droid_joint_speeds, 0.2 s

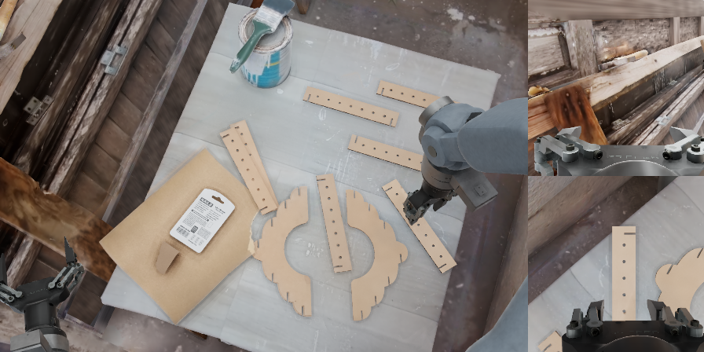R joints 75 39 -157 103 -53 35 -3, 309 -447 54, -9 -1 -100, -8 100 0, 52. L joints 75 -79 -31 -114 -8 24 6, 540 206 140, 95 -15 -28, -17 -99 -3, 103. Camera 91 -7 1215, 34 -17 -93, -44 -90 0

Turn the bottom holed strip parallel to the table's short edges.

[-0.38, -0.04, 0.18, -0.11, -0.02, -0.17, -0.04, 0.48, 0.00, 0.00, 0.00, 0.00, 0.00, 0.00, 0.00, 0.00]
